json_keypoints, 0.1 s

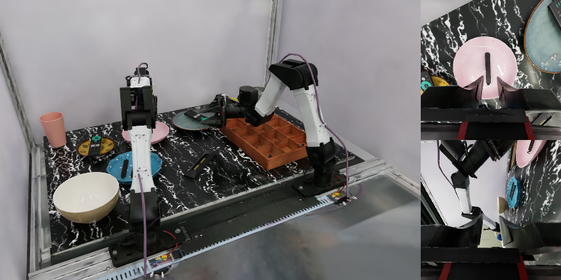R 377 -37 156, 36 93 0, -1 0 -100, 40. L 578 124 78, 56 -23 -80, -37 -93 0, 31. Camera -633 421 705, 78 -37 -51, -44 -90 0
{"right": {"points": [334.3, -149.0, 156.6, 377.5, -37.0, 186.1, 377.1, -37.0, 126.6]}, "left": {"points": [510.9, 151.5, 173.2, 568.6, 100.6, 77.6, 587.6, 147.8, 77.5]}}

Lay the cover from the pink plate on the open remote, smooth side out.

{"right": {"points": [334.6, -148.9, 158.0, 378.4, -36.9, 187.1, 378.0, -37.3, 126.9]}, "left": {"points": [511.8, 154.6, 164.9, 565.6, 107.1, 65.5, 583.2, 154.5, 65.2]}}
